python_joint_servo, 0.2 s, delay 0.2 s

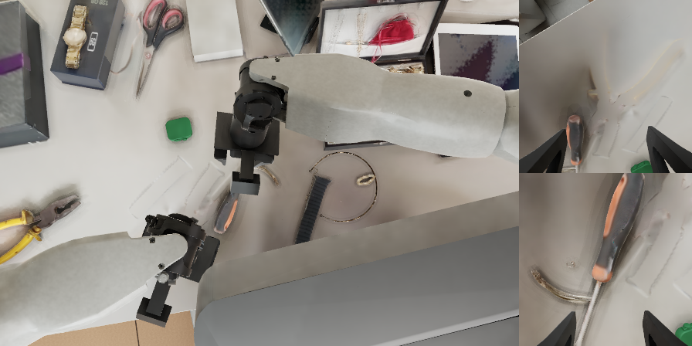R joints -39 -32 74 103 28 8 81, 372 44 70, -24 22 -95, 31 94 14, 50. L joints 45 62 -92 -139 -54 -39 84, 237 172 128, 5 10 -99, 52 85 11, 63. Camera 161 60 992, 19 -5 -98, -23 -97 0
right.servo_j([-0.682, -0.552, 1.284, 1.806, 0.484, 0.141, 1.411])
right.gripper.move(0.050)
left.servo_j([0.793, 1.090, -1.610, -2.432, -0.936, -0.685, 1.458])
left.gripper.move(0.063)

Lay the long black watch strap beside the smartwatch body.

right.servo_j([-0.632, -0.670, 1.283, 1.897, 0.365, 0.076, 1.384])
right.gripper.move(0.051)
left.gripper.move(0.064)
